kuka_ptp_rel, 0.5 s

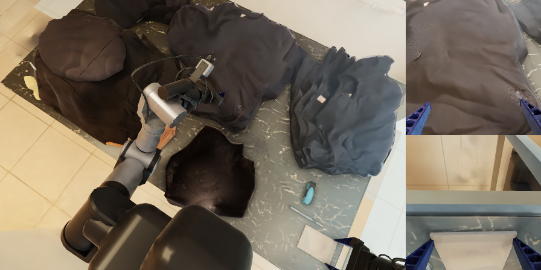R joints -13 -77 5 -70 -101 90 -18, 277 -465 12, -1 35 -94, -100 -4 0, 89. L joints -43 22 12 -119 21 99 83, 539 219 213, 80 -13 -58, -15 -99 1, 103. Camera 141 11 981, 26 17 -95, 53 -85 0

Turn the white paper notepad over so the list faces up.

R: PTP_REL {A1 0.86, A2 -3.05, A3 -2.09, A4 -3.07, A5 -1.90, A6 0.88, A7 3.24}
R: GRIP(48.6)
